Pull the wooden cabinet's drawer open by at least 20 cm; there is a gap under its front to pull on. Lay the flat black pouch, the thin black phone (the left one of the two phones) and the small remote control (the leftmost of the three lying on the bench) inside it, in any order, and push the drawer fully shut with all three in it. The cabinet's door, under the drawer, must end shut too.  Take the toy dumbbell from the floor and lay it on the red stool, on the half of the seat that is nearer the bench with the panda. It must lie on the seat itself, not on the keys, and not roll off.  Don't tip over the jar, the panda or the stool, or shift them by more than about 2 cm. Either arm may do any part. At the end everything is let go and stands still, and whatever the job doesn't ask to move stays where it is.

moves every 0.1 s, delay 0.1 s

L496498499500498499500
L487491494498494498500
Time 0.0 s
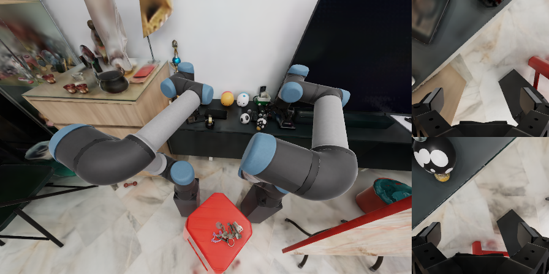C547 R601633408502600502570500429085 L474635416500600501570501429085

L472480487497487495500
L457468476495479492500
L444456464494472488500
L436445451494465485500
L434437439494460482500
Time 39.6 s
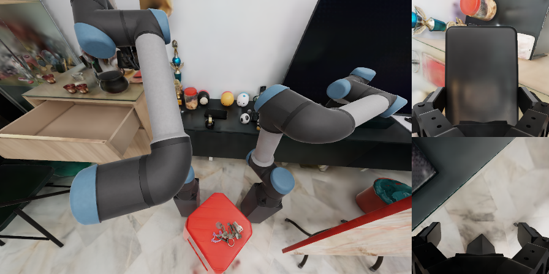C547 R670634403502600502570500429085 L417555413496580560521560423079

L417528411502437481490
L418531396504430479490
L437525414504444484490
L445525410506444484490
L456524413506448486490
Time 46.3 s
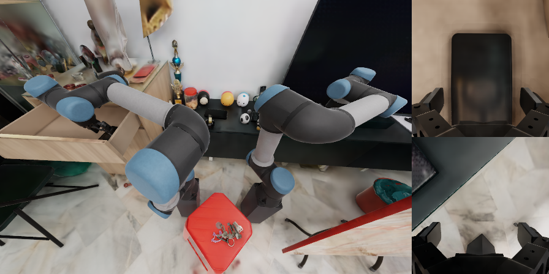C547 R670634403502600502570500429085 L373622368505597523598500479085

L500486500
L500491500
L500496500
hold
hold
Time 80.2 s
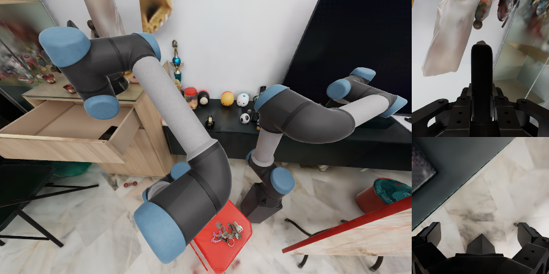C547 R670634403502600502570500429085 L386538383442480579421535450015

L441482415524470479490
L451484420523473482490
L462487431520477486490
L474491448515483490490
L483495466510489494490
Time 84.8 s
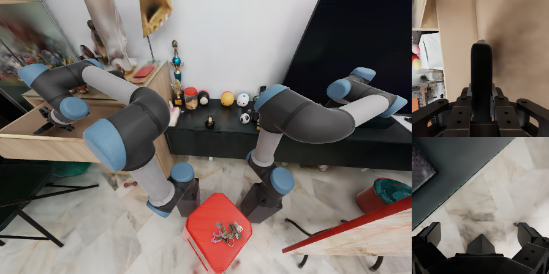C547 R670634403502600502570500429085 L318608369415547524545588488015

L501506501
L502507500500500500514
L503508500
L504510499500500500519
L505511499500500500519
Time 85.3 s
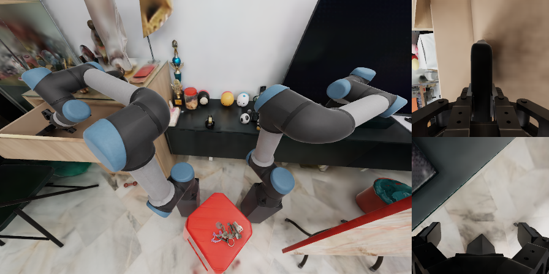C547 R670634403502600502570500429085 L318611369415547524546588488017

L506512499500500500533
L506512500500500500522
L506512500500500500535
L506512500500500501534
L507512500500500501540
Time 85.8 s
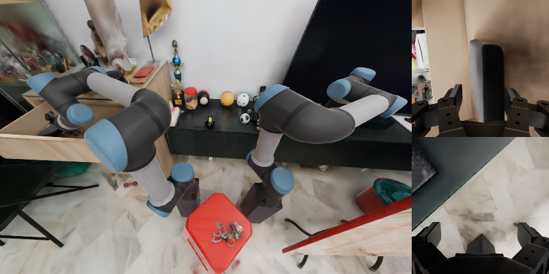C547 R670634403502600502570500429085 L319615369415547524546588488050

L507512500500500501534
L506508500500500500523
L504505500500500500517
L509503499499501496506
L514502498498501492500
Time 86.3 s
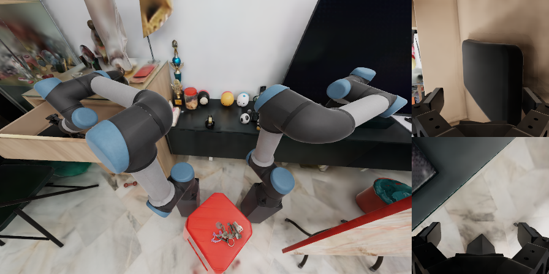C547 R670634403502600502570500429085 L321619368415547523546588488084

L519502496496501488500
L521502496496500487500
L522500495496500485500
L523498495496500485500
L524496495496500485500
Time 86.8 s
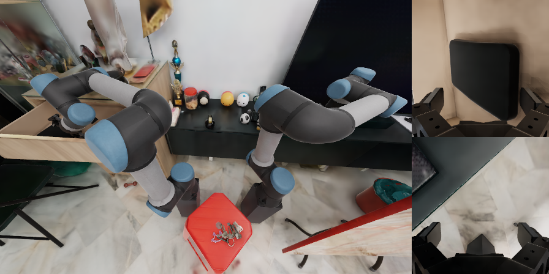C547 R670634403502600502570500429085 L326620367421557522555582485084

L524494495496500485500
L519495497496501488500
L514490498497501492500
L510485500498501495500
L507481500
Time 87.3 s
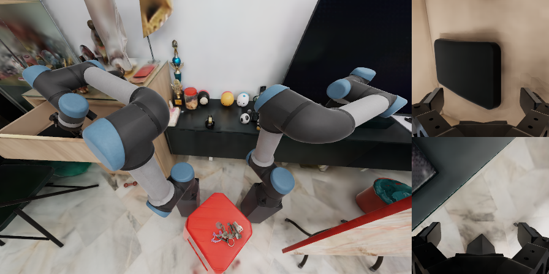C547 R670634403502600502570500429085 L332618365429568520566573482084

L506478501
L506476501
L505475501
L505474501
L505473500
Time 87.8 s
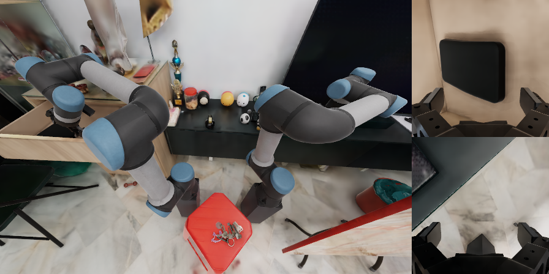C547 R670634403502600502570500429085 L333612365431570519567572482084

L505479500
L504485500
L503491501
L502494501
L502495501
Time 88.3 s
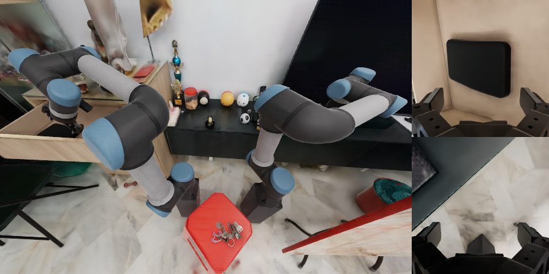C547 R670634403502600502570500429085 L334608364431570519567572481084

L501496501
L501497501
hold
hold
hold
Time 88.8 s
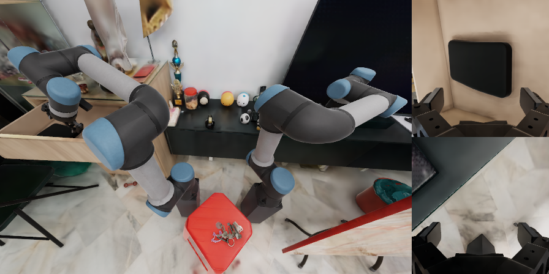C547 R670634403502600502570500429085 L334606365431570519567572481084

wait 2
L501500502501501500500
L505495510501506502500
L513487521503514504500
L523477535504524508500
L534464548505535512500
L548452559506544518500
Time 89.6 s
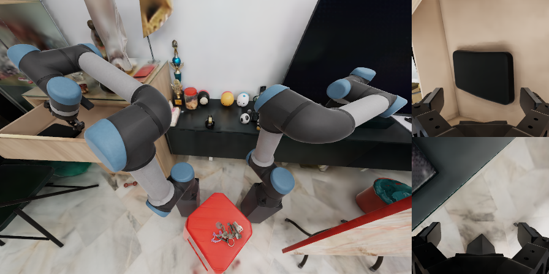C547 R670634403502600502570500429085 L337603369431567528563574476084

L562439566506552525500
L577428568507557532500
L593419566507561539500
L576436549506547532500
L587432542506548537500
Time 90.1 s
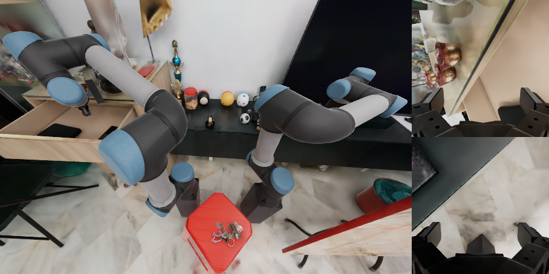C547 R670634403502600502570500429085 L356585388442547566523588459084

L597431534507548542500
L611427528508550548500
L591443520507540540500
L596445512508539542500
L598451504509537543500
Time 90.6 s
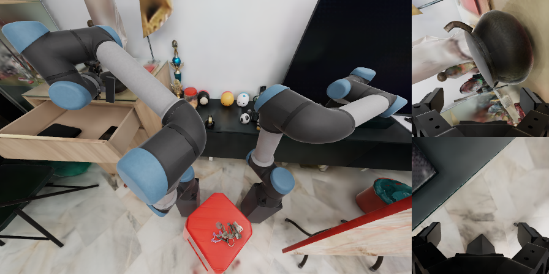C547 R670634403502600502570500429085 L384564398467521592466588468084

L601454498510536544500
L598460493510534543500
L585468490509528538500
L565478490507521529500
L542487493505514519500
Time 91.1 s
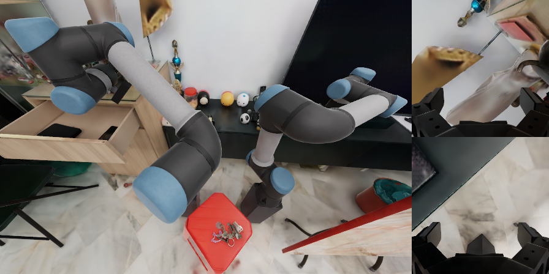C547 R670634403502600502570500429085 L414550397499502600423563498084

L524493496503508511500
L512497498502504506500
L505500499501502503500
L502501500
hold
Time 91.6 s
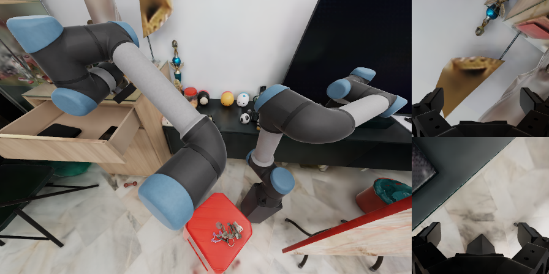C547 R670634403502600502570500429085 L420548396506500600417556505084

hold
hold
L503499504500502500500
L513496515502510502500
L529491530505521505500
L549487546508535509500
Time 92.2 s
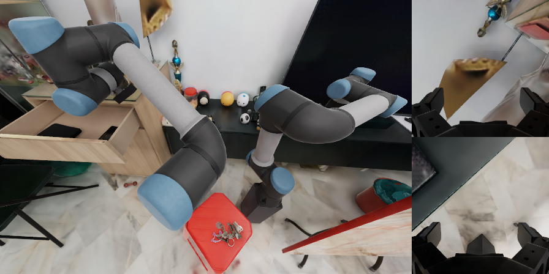C547 R670634403502600502570500429085 L422548398509499600417555508084

L572486557511549513500
L594489562513562517500
L613496559515572520500
L627507550517579523500
L601509534514562518500
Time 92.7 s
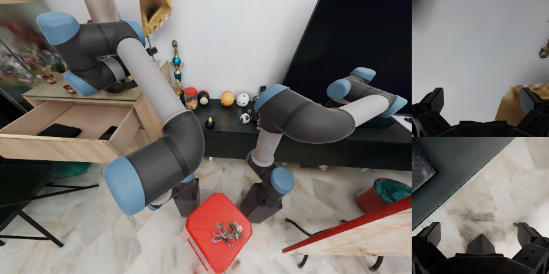C547 R670634403502600502570500429085 L448545415565494576431537562084

L603520524515564520500
L603531515516565521500
L606543510518570524500
L605553506520571526500
L597558503521567525500
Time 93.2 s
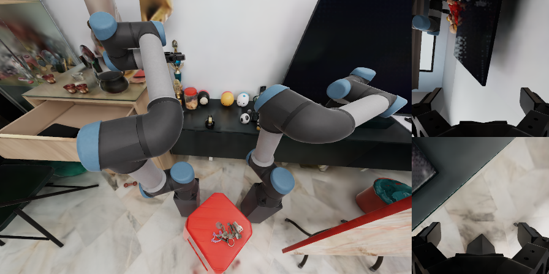C547 R670634403502600502570500429085 L480553421599505515485512598084

L584558502521560523500
L568552503518549519500
L550540503514536514500
L532527503509523509500
L519516503505513505500
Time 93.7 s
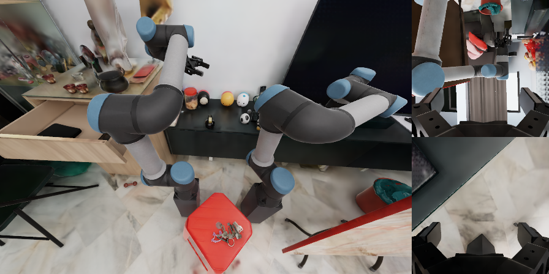C547 R670634403502600502570500429085 L502568421590527466537496593084

L510508502502506503500
L505503502501503501500
L503501501
L501500501
hold
